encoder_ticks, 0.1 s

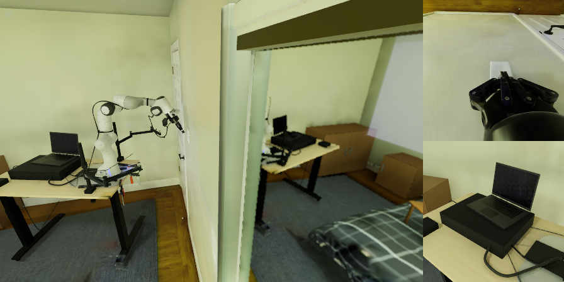R joints -1 5 -4 -97 15 129 -28, -708 22 440, -47 -14 -87, 29 -96 0, 0. Camera -1005 1660 999, 3 -93 -37, -100 -3 0
2032,2109,2006,943,2214,3517,1733,0

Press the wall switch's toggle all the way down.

2035,2158,2009,983,2215,3528,1739,0
